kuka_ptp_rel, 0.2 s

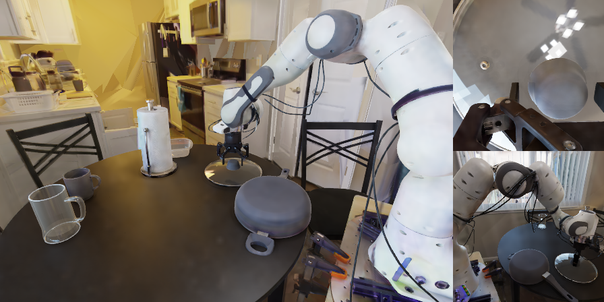R joints -28 42 11 -98 -10 138 -128, 639 -204 43, 1 0 -100, -89 -45 -1, 82. Camera 129 577 527, 52 -75 -41, -82 -57 -1

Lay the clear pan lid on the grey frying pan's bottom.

PTP_REL {A1 0.01, A2 -0.03, A3 -0.02, A4 -0.05, A5 0.03, A6 0.01, A7 -0.02}
GRIP(81.8)
